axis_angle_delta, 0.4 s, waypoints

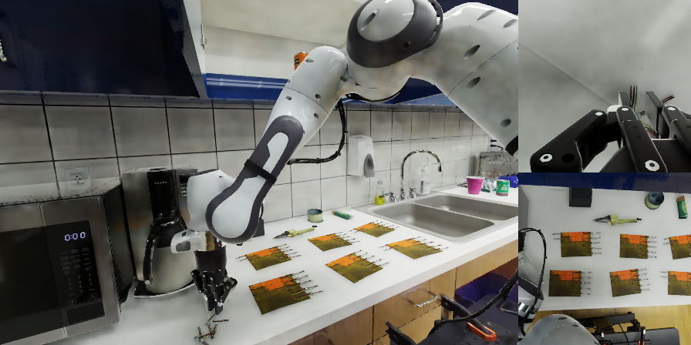R 446 415 24, -1 1 -100, -81 -58 0, 20. Camera -46 487 424, 91 -39 -13, -40 -91 -5

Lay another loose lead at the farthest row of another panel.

position: 0.4 -0.6 -1.2; rotation: -0.43 -0.60 0.68 0.6; gripper: 2.0
